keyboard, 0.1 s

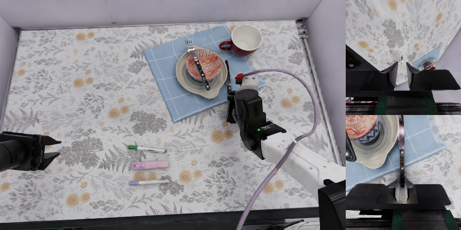R 207 723 269, 0 68 74, 100 0 0, 13. L -303 572 101, -2 94 33, 11 -33 94, 26. Camera 746, 0 95 32, 100 0 0

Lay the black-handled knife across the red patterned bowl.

R> a1 r16 s6 q2 x13
